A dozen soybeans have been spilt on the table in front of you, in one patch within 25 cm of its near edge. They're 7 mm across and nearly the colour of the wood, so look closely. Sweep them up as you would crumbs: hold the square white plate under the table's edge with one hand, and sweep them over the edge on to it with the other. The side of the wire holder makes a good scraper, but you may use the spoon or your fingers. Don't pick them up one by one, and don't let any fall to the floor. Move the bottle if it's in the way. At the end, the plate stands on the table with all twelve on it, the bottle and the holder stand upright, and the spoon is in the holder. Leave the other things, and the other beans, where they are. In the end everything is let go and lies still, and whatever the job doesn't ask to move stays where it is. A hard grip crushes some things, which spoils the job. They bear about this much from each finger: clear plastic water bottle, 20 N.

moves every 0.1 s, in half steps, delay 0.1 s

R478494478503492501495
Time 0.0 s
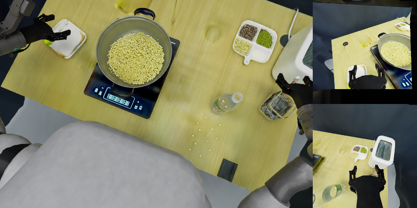C581 R609669300512557581599497487073e558663185 L418674348555558561573502432072e386651230

R460488458505482502495
R458490450504482500500
R460492449503484501495
R451490448503480503495
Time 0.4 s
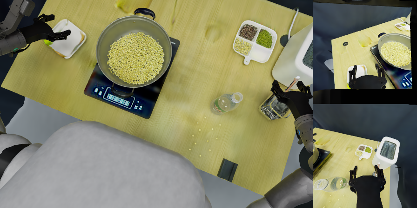C581 R599666292500554584600499500067e555661177 L418674348555558561573502432072e386651230

R457492451505482502500
R455496453504482500495
R447496454505480502495
R450496460503482503500
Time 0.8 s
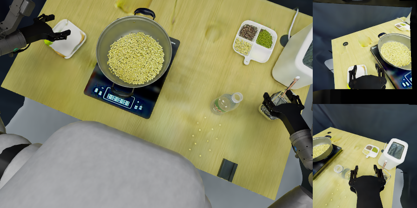C581 R589664283487550586599500516060e551658167 L418674348555558561573502432072e386651230

R447500463503484503500e487472445
R442500467505482502500e488466442
R446506468503482501500
R468504480503490501500
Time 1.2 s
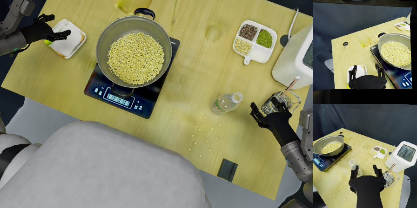C581 R577663277475546585596500528059e548654159 L418674348555558561573502432072e386651230

R475504486503492501495
R471502486503492501495e504474466
R471502486503492501495e509468464
R475508486500492500500
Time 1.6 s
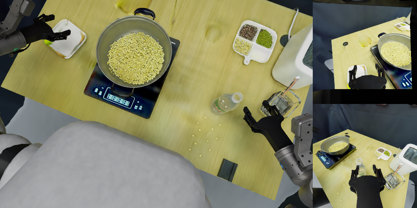C581 R573663275471543585595500533054e547651155 L418674348555558561573502432072e386651230

R479504491500494500500
R483502494
R484502493500496500500e510482481
R485502495503494501500e513478480
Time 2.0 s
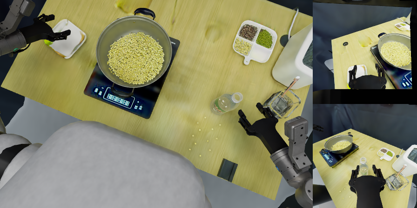C581 R569663273467543584593500536053e548648151 L418674348555558561573502432072e386651230

R486504493
R489504494500496500500
R494502496
R497502499
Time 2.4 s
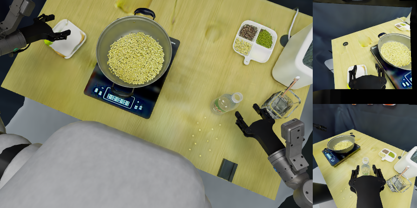C581 R567663272465542584592500539053e549646149 L418674348555558561573502432072e386651230

hold
hold
R493510520
R486520540
R481520550500500500495
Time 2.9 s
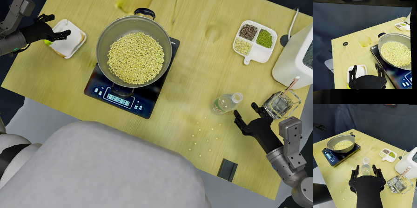C581 R565665276465542583592500539053e550647151 L418674348555558561573502432072e386651230

R483518550501500502495
R490510530
R494508522500500500494
R494510522499500498495
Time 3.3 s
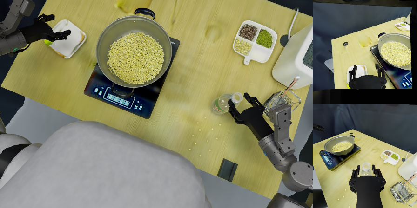C581 R563668282465542583592500539047e552650155 L418674348555558561573502432072e386651230

R493506516500500500492
R499502507500500500492
R501500502500500500492
R501500502500500500492
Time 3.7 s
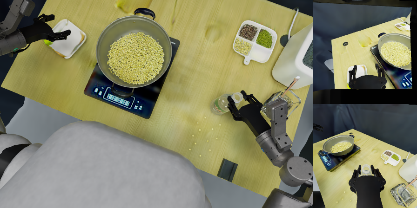C581 R562669284464542583592500539036e553651157 L418674348555558561573502432072e386651230

R502500499500500500492
R502500499500500500492
R500502500500500500495
hold
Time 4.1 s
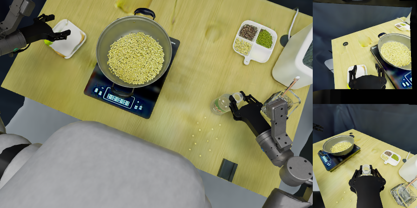C581 R562669284464542583592500539028e553651157 L418674348555558561573502432072e386651230

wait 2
R500492500
R500482500
R503464503
R505452507
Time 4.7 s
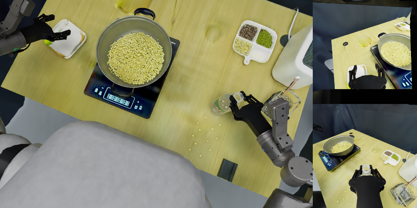C581 R562666284464543583592501539028e554651157 L418674348555558561573502432072e386651230

R504466505
R501486502
hold
hold
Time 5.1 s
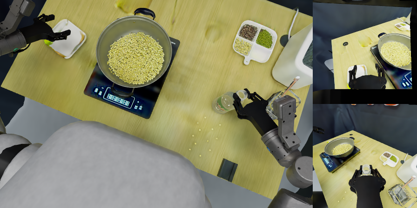C581 R563662285464542583592500539028e556652159 L418674348555558561573502432072e386651230

R517498526500508500500
R535498551500514500500
R534496549502512499500
R534496549502512499500
R539498555500516500500
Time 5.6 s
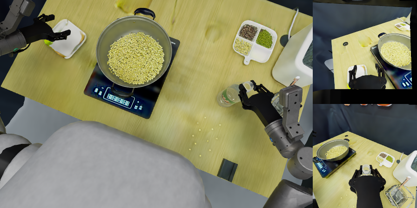C581 R570662294472543586595500530028e558655166 L418674348555558561573502432072e386651230

R533496549502512499500
R533496551502512499500
R542498556500516500500
R533496549500512500500
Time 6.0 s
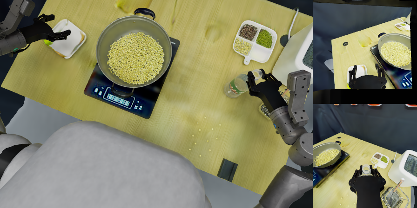C581 R578662304482543588598500520028e561659175 L418674348555558561573502432072e386651230

R533498549502512499500
R540502557502516499500
R533502549501514502500
R520516533501508502500
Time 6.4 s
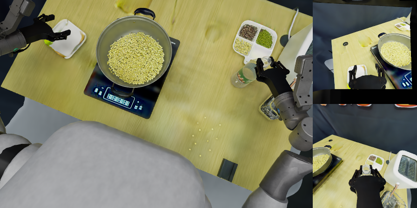C581 R585663314490543590599500511028e562661184 L418674348555558561573502432072e386651230

R516534524 Le493492499
R507534512 Le493492499
R502522506
R499514503
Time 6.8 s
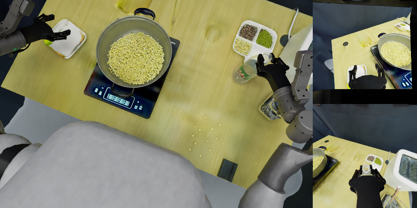C581 R587668317491542590600500509028e561662187 L418674348555558561573502432072e385651230

R500512500
R499506498500502500518
R499504498500502500518
R498502501500500500513
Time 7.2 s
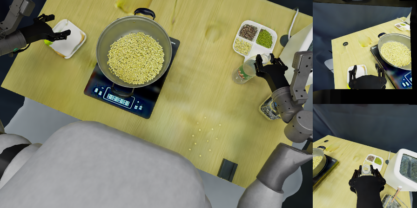C581 R587669317492542590600500509043e561662187 L418674348555558561573502432072e385651230

hold
hold
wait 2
R502488473
R505476447
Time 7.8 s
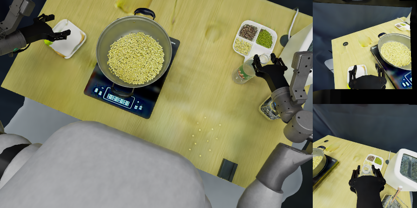C581 R587668316492542590600500509046e560662185 L418674348555558561573502432072e385650230

R507482452
R510490451497502499500
R514488438498504501500
R514492454
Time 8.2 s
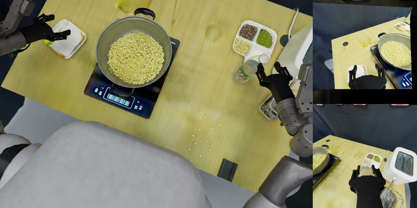C581 R589664305493542590600500508046e558661178 L418674348555558561573502432072e385650230

R519506456494518502500
R528514446491530504500
R535522437490536502500 L498522494500498511490
R538526438490536502500 L496546489502494521490
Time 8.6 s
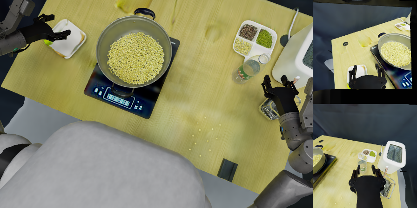C581 R594666295509547588599501490046e551660172 L417676348552559561574504433070e385650229

R519518462493520503500 L501534487501496513493
R522516463493520503495 L503534486499496513490
R534520450493530503495 L497546486503494523491
R522516463494522502500 L503536486499498513494
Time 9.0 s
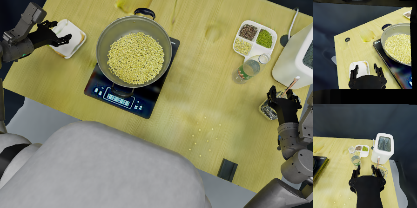C581 R600670286524552582596501471042e542661170 L416684346540565564575516436056e387650225

R521518461494522502500 L503536486499498513489
R534522450493530503500 L495544487502494521490
R521518461493522505500 L503534486501496513493
R523518467493522503495e482498498 L505534485499496513489
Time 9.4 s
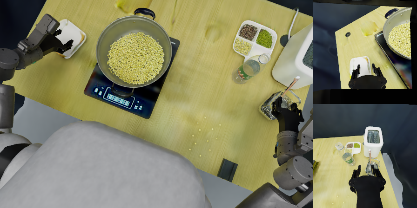C581 R605674279535556575590502456042e533661170 L416692344532569565575524438046e388650221

R535526458492530501495e475500503 L497546488500494522490
R531542460490530506492 L502556482500494522485
R527544470490524508494 L502546484501496519489
R525534481493518505500 L503536486500496515493
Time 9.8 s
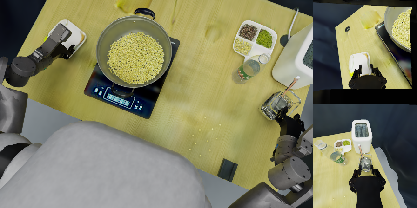C581 R612681271548562563579500439033e529662172 L414701342518572568573537442028e390651218

R520528490493514505495e510504509 L502528488500498511489
R515526494496510506500e519504503 L503524490499498509491
R513522499495506504500 L500520494499498507494
R510520498497506503500 L500516496500498504500
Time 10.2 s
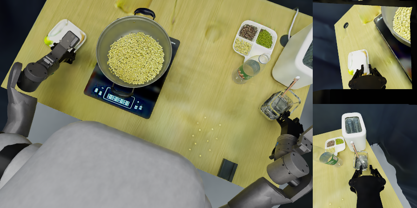C581 R615686269550565557575500434028e530662174 L414705340512573568571541443019e391651217

R508514499498504501500 L499512496500498504500
R506512498496504501500e516498491 L500510496500498504500
R506510500e522498489 L499508498
R506512498496502501500 L499508498501498502500
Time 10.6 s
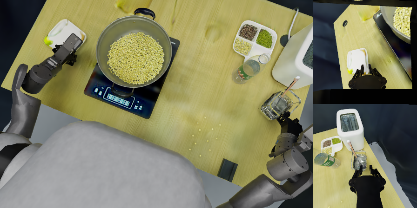C581 R617688269551567554572500431028e531663176 L414707339509573568570544444018e392651217

R505514496 L497508499501498504500
R504510499499504503500 L501508497
R502506499e512498493 L501506497
Re514496488
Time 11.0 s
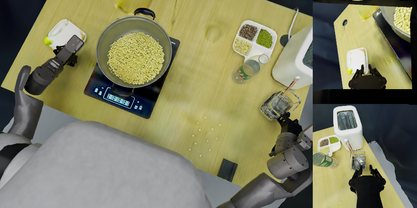C581 R618690269551568552571501429028e533663175 L414708339507573568570545445018e392652216

hold
hold
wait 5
R513516512 L501518513
R525532525 L503538525
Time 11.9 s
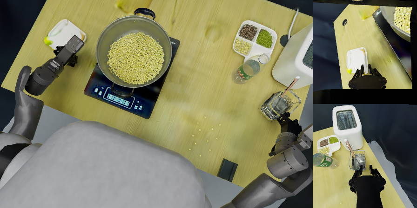C581 R619692269552568552571500429028e535663175 L414710340507573568570545445018e393653218

R530538531 L507546529
R530536531e538504515 L508544531500498500500
R522526523e535500506 L505530524
R514516514 L504518516
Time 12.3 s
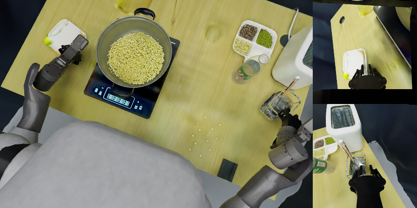C581 R624699274552568552571500429028e540664178 L415719345506573568570545445018e395656222

R509510512 L503514512
R509508512 L503514512
R506504509500502500484 L501512504498500501492
R502500506500500500484e515496494 L499510496496500501493
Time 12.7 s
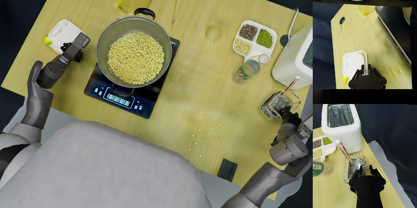C581 R626701276552569551570500429023e543664178 L416720348506572569570546446015e396657224

R501498504502500499477e516494487 L498510494496500501485
R504498499499500498486 L499510496498500501488
R497502499500500500495 L501508497499500498493
L501508497497500499493
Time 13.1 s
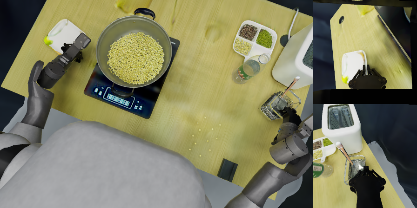C581 R626700277552568552570500429002e545663177 L415720348506572569570547446007e396657224

R499496498 L498490494502500506493
R499488498 L494474496507500512493
R499482498e512496493 L496460500510500515493
R500478500e514496492 L497454503512500514495
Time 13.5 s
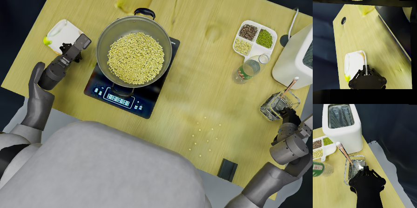C581 R625700276551569551570501429002e545663177 L414716347500569572566554448004e395656223

R497476497499494498498 L502442510512502513500
R490478497500488500498 L502434516512502513500
R491478493501486497498 L503428523512502513500
R492482490501488497498 L503440518511500511500
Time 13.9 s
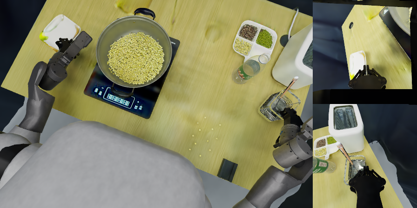C581 R623696275548569554575500434002e548661173 L413705349494564577561563452003e394655223

R492488490501490497498 L504450516507500508497
R497490497501494497498e520484475 L502470510504500505497
R497490497502496499498e521484477 L502472510506502504497
R497488499502494499498 L501474508506500504497
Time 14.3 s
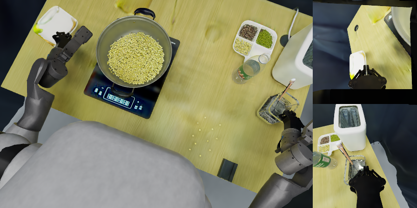C581 R622695274545569557578500438002e551659168 L414698351492561579558568454003e392655224

R497490497 L502472510504500505497
R499490498501496497498 L501476508
R498490501 L503478507503502503497
R500490500501496497498 L500482506
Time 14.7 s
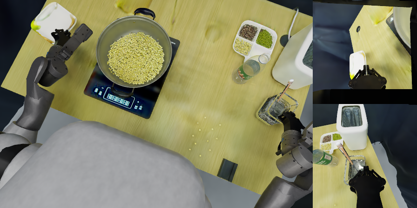C581 R621695273543569558580500440002e553657165 L414695352490559580556570455003e392654225

R500490500e519486484 L500482506503500503497
R500492500502498499498e519484484 L500482506
R498494501 L503482507505500502497
R498494501502498499498 L502486506
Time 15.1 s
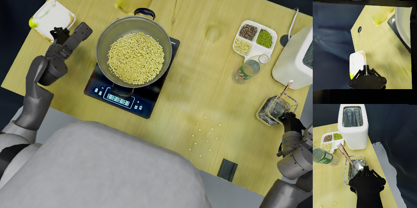C581 R620694272542569559581500441002e555655163 L413692353489558581555571457003e391654226

R501492502 L501492504
R501492504 L501494504
R501492504 L501494502
R501492504 L501494502
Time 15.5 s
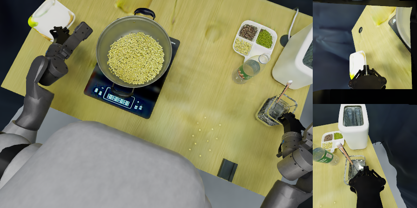C581 R620694272542569559582500442002e555654162 L414692353489557581555572457003e391654226

R503494503 L501494502
L499496503
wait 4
R483500505500482500498 L523480508504508500497
R464500508500466500498 L547462516508514499497
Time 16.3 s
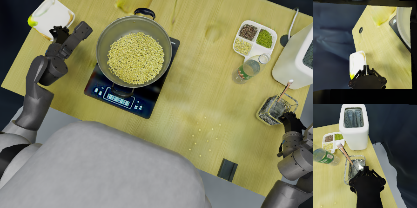C581 R619693274539567563584501446002e557653161 L415690354490556582554572457003e391654227

R475506497497478499498 L537470511506510500497
R475508497496478500498 L537472511506510500497
R463504504498468501498 L548466513506512500497
R474506500497476499498 L539472510506510500497
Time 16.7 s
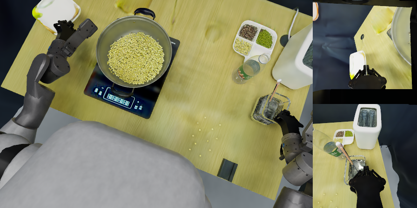C581 R612692276525567569594501465002e564646156 L424683357497551586551575457003e390654229

R475508497497476499498 L540474508506510500497
R463504504498466501498 L552470507509514501497
R474506500497478499498 L543476506506512500497
R476508499497478499498 L546484501506512500497
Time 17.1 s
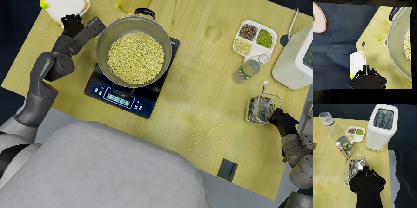C581 R607692276514568572598500482002e572639153 L432677358504547588548577457003e389654232

R462508502498466501498 L559482498506516500497
R476506499498476501498 L546486497504514500497
R478508498497478499498 L545490495503514501497
R465506503498468501498 L560494489503518503497
